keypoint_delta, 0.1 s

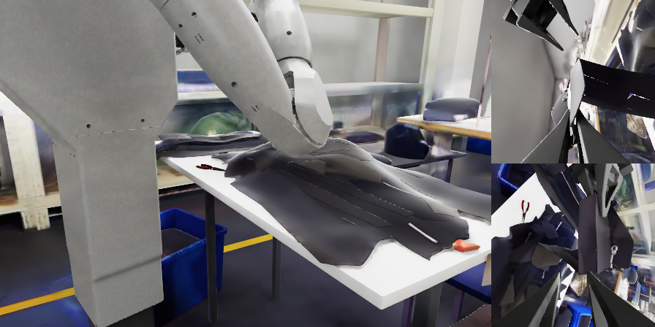R 41 -96 1086, -8 67 74, 32 -68 66, 35. L -19 -82 1207, 92 1 -40, -1 100 -1, 8. Camera 359, 0 26 96, 100 0 0

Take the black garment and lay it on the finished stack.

R502505487499503497501497503 L500495510501492503501507503
